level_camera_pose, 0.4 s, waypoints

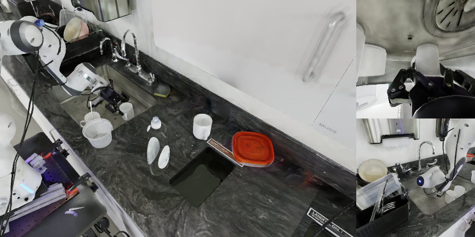R -273 865 920, 75 50 -43, 50 0 87, 71. Camera 924, 1 71 70, 100 -1 0
R432716480575550457550500587071

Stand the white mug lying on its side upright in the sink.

R432716480575550457550500587084
